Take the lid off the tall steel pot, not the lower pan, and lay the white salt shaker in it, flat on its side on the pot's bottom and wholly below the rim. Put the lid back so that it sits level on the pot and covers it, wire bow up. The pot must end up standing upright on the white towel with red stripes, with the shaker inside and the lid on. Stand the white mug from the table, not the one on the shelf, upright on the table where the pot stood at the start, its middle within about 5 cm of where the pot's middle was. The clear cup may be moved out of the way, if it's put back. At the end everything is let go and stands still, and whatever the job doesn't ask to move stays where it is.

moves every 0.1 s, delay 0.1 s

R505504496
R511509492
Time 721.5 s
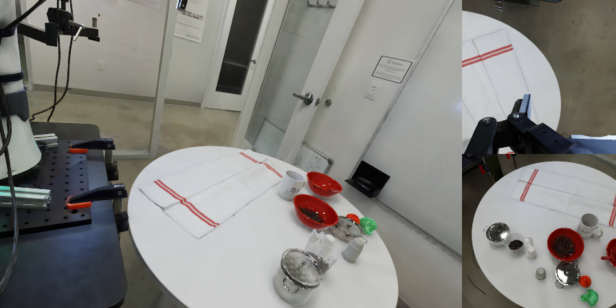C525 R460493423485597521443474578088e384417326

R527521480499499499500
R543532470498499497500
R558544459497498496500
R565551454496497496500
R569555451496497497500
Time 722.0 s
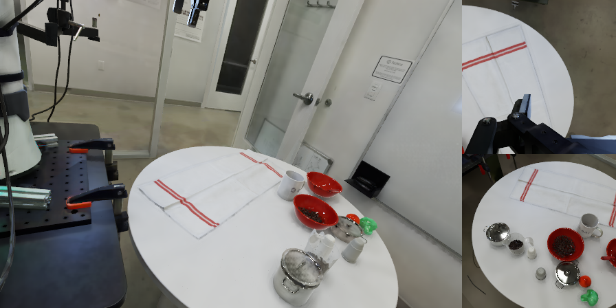C525 R471502414486597519443477579088e387416328

R570555451496497497500
R571555451496497497500
R571555451496496496500
R571555452495496496500
R573554452495496496500
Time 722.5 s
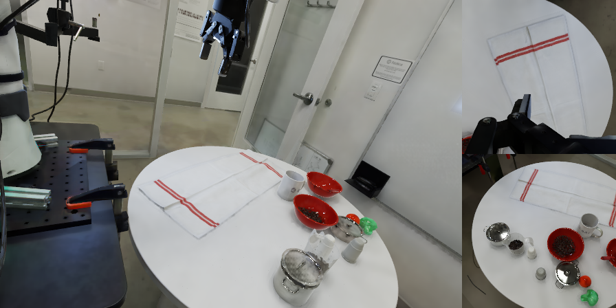C525 R495522395490598515441482579088e402413337

R575553453495496497500
R577553452494496497500
R579554451494496497500
R579555451494496497500
R579556452495496497500
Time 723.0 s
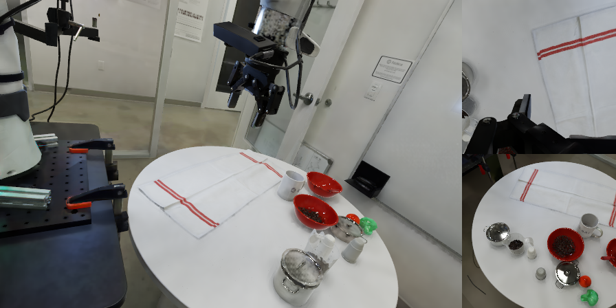C525 R519542376493599510438488578088e425415347

R579557453496497497500
R580557454496497497500
R581557454496497497500
R581558454496497497500
R581559454496497497500
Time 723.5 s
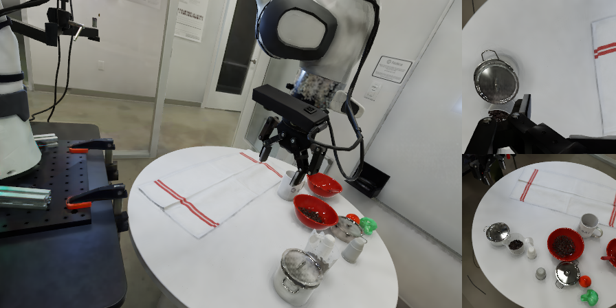C525 R544562357496600503436495577088e451426354

R574561460497497497500
R567563466498497497500
R550554480499497498500
R536544490
R524526499
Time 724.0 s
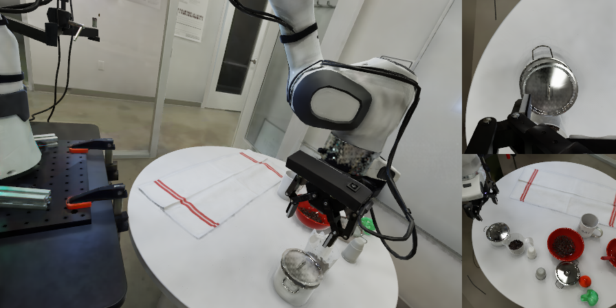C525 R563581342498600499434500575088e471444354

R517511503502499498500
R513501503502499497500
R511497502502499498500
R509497501
R507498501
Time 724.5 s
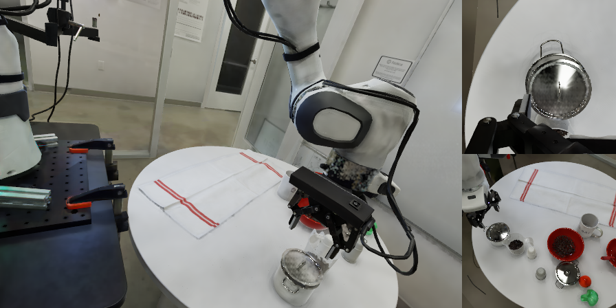C525 R567588341498600498434500575088e475451354

R505499501
R503501501
R501502501
R500502501
hold
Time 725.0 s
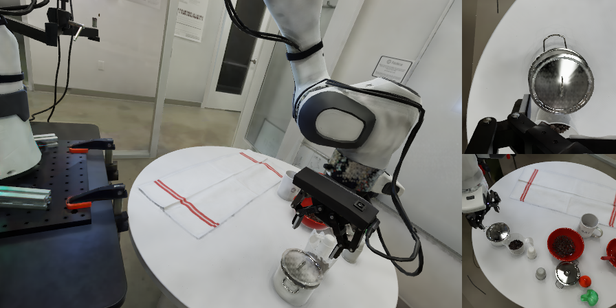C525 R569587341499600500433500574088e475451354

hold
hold
hold
hold
R502507501500501500460
R504515502500501500460
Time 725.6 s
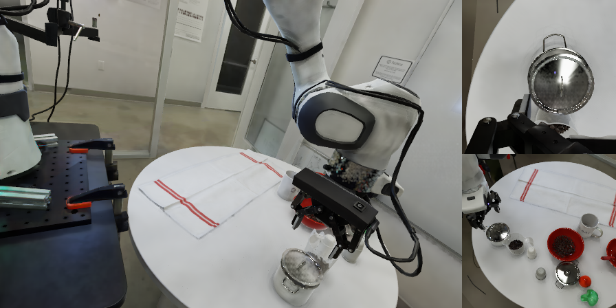C525 R569588342499600500433500574086e476452354

R508532503500500500461
R512547503500500499472
R512548502499500499482
R510543500499500499492
R508530499
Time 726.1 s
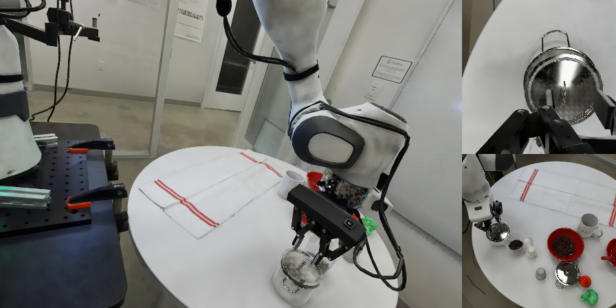C525 R570599343498600500433499574045e480459354

R508519499
R507508500
R506502500
R504502500
R502502500
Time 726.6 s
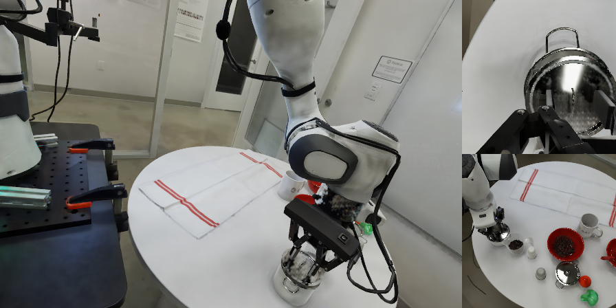C525 R571605343499600499433500574045e482465354

R502502500500501499460
R501502500500501499460
R500502500500501499460
R499503499500501500469
R497504498500501500479
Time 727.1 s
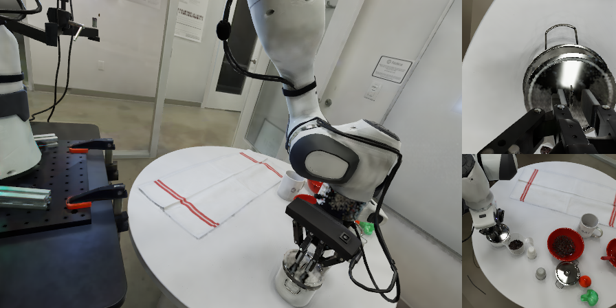C525 R572605343500600500433500574016e482465354

R497504498500501500489
R496501498
R495499498
R493495497
R492491496
R490487496
R488483495
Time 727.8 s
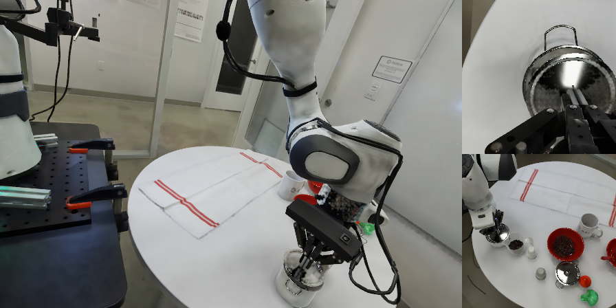C525 R573605342500600500434500575002e482465353

R487479496
R487474496
R487473497
R487474497
R488478497
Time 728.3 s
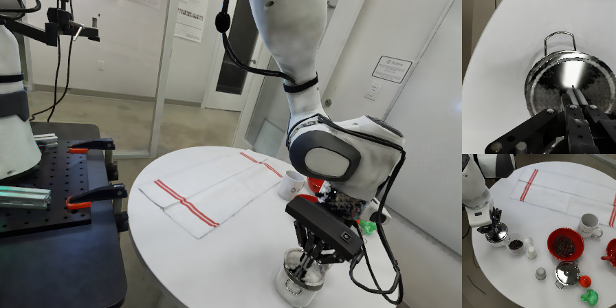C525 R572602341501600500434500576002e481463353

R488482498
R489485498
R490486498
R491487498
R492486498
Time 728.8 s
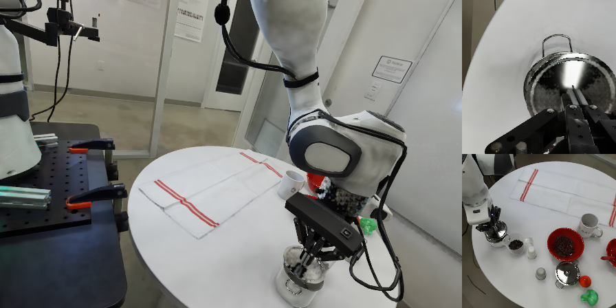C525 R571600341500600501435500576002e480460353

R493487498
R494490499
R495495499
R497499500
R499502500
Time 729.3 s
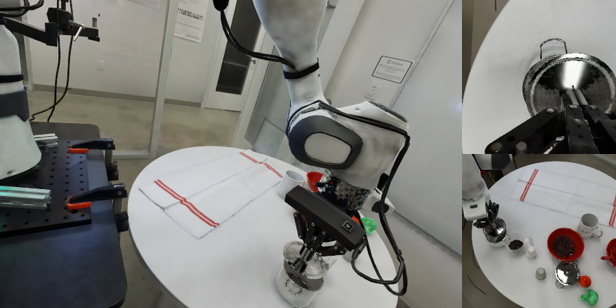C525 R569597341500600501434500575002e479457353

R500503500
R502502499
R502502499
R502502499
R502502500
R502502500
R502502500
R502502500
R497502504
R492503508
R477504521
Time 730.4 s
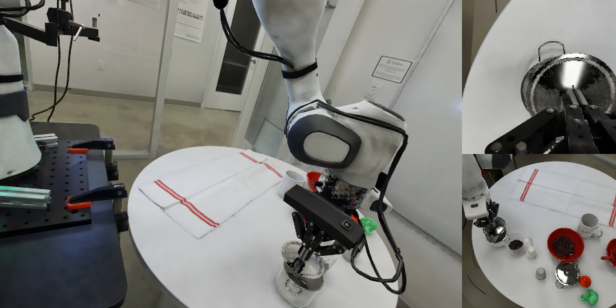C525 R568597341500600500433500574002e478456354

R463505532
R453505551
R447502565
R458502573
R470503575
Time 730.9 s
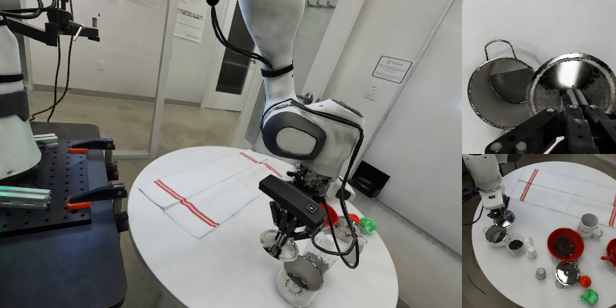C525 R556602356498600499433500574002e476455360

R483518557
R491533538
R497544517
R502551504
R506543500501502498498
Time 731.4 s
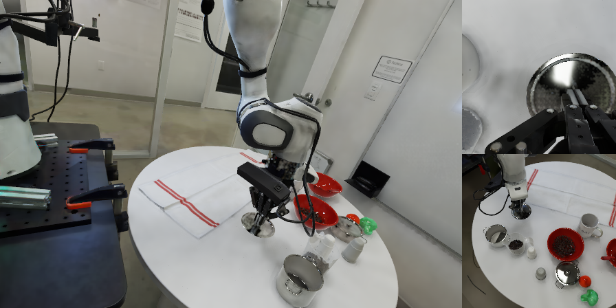C525 R549610374498600498432500573002e475457369

R509533502502502498498
R510522504503502498498
R510515506503502498498
R509509506503502498498
R508506505503502498498
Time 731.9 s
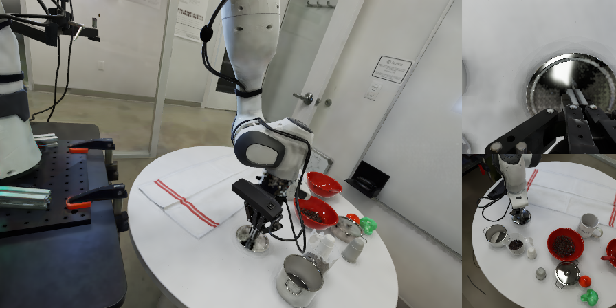C525 R549620373498600497432501573002e479465370

R506504505503502498498
R505503505503503498498
R505503505503503498498
R505503505503503498498
R504501503502502499524
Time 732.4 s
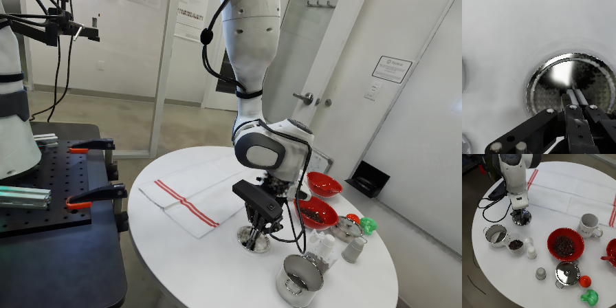C525 R550621374499600498433501574002e479466370

R503499502502501499524
R502498501501500499521
R500499501501500500511
hold
hold
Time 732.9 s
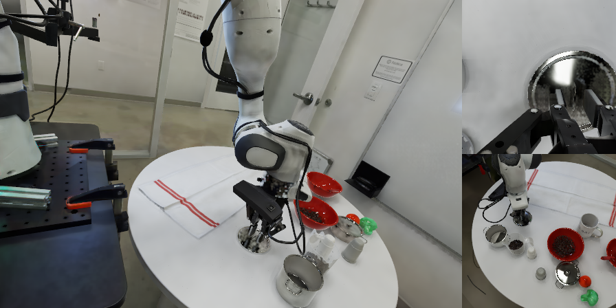C525 R551621374500600499434500575026e479467369

hold
hold
hold
R499492500
R499486500
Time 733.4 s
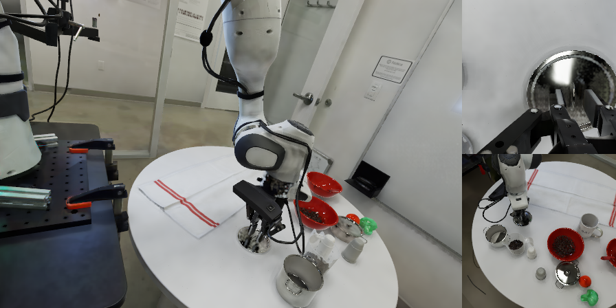C525 R551621375500600500434500575026e479466369

R500467500
R499450499
R501443490500501501516
R500443479499503502516
R508455460498508503512
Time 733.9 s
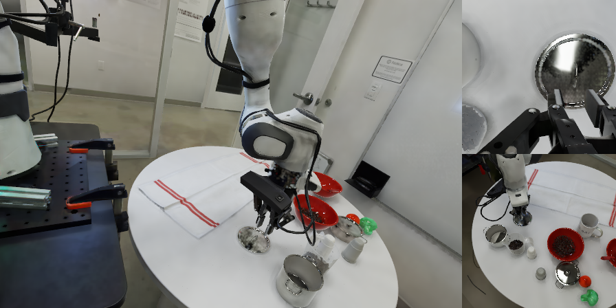C525 R555611375502600501435501576034e478461367

R516467446498511503500
R521478440499514503500
R525485441499515503500
R521490457500512503500
R516493472499509502500
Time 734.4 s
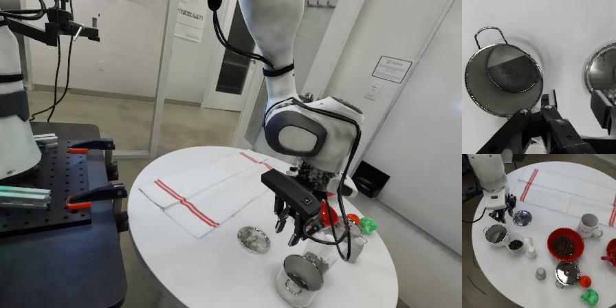C525 R563600355501600500445501583041e477456361

R509499488499506502500
R503502497499504502500
R500503501499503502500
R499503501499503502500
R499502501499503502500
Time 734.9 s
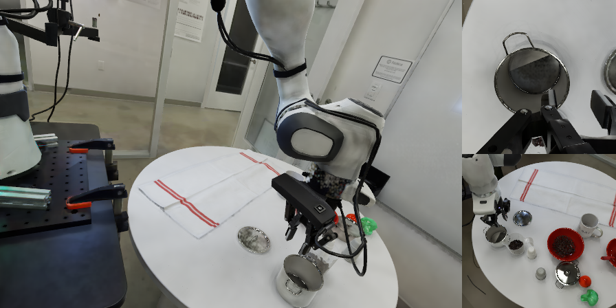C525 R566598350501600501449500586041e478456358

R499501501498502502500
hold
hold
R500500498
R500500497
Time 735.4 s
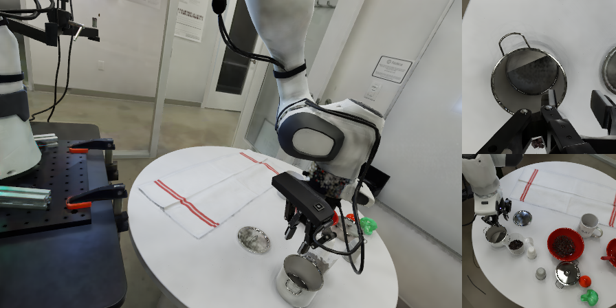C525 R566599351500600500450500587041e478457358

R500500497
R499500497
hold
hold
hold
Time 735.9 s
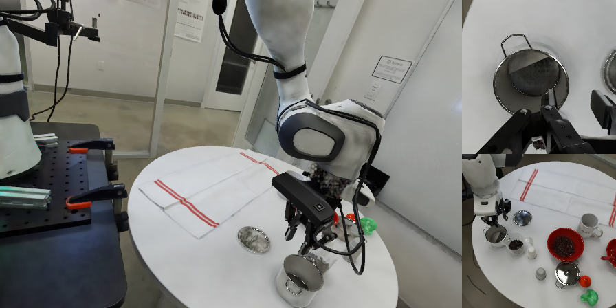C525 R566599350500600499451500587041e478457359

hold
R500506499
R500512498
R501527497
R503540497
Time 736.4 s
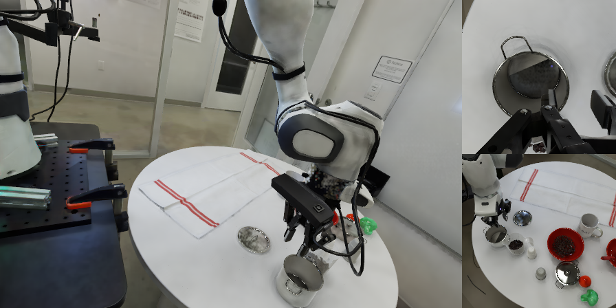C525 R566600350499600499450500587041e479459359

R505541498
R507537500
R509524501502501497500
R510512502502501497500
R510504503503501497500
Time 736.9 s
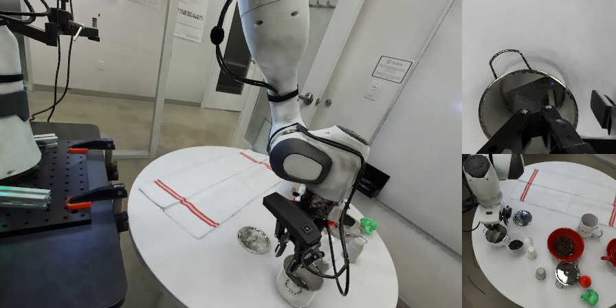C525 R564612348497600497450501586041e482466359

R509501503503501497500
R507501504503501497460
R505501503502501498460
R504502503502501498463
R503502502501501498473
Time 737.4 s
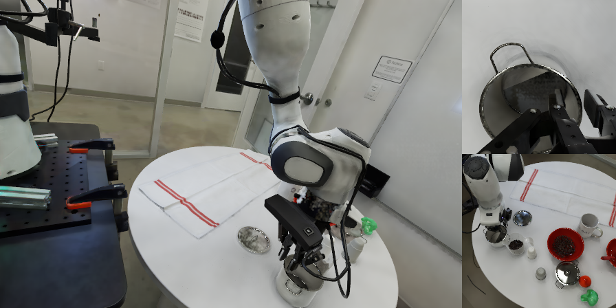C525 R566613349498600498450500587022e482467358

R502502501501500499483
R500501501501500499494
R499499500
R498496499
R496492498
